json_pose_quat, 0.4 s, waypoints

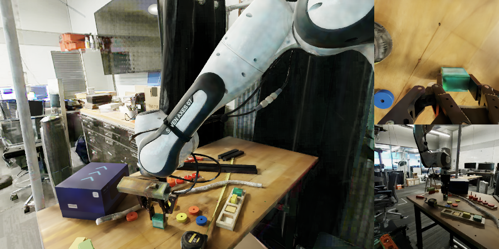R 559 174 33, 0 0 -100, 88 47 0, 37. Camera 93 461 471, 71 -65 -25, -68 -73 -5
{"arm": {"position": [0.559, 0.174, 0.033], "rotation": [0.002, -0.516, -0.856, 0.001], "gripper": 0.037}}

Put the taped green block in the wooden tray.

{"arm": {"position": [0.536, 0.150, 0.067], "rotation": [-0.001, -0.424, -0.906, 0.001], "gripper": 0.000}}
